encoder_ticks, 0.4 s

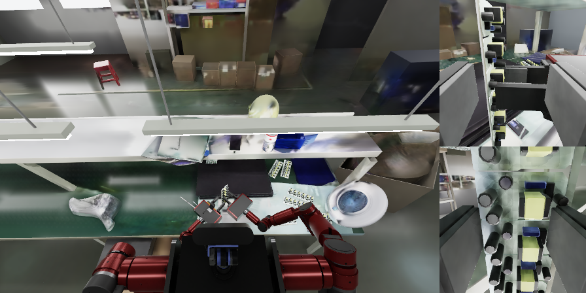R joints -46 79 146 68 -78 -62 145, 453 -29 175, 70 71 0, -71 70 0, 41. L joints -61 -113 141 -111 0 17 35, 398 19 210, 73 -69 1, -69 -73 1, 44. Camera -117 -2 1258, 68 1 -73, 0 -100 -2
1522,2950,3711,2825,1164,1347,3698,41,1353,761,3649,790,2051,2245,2451,44

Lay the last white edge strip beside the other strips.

1522,2951,3710,2825,1164,1347,3699,0,1292,756,3613,815,2031,2265,2434,11
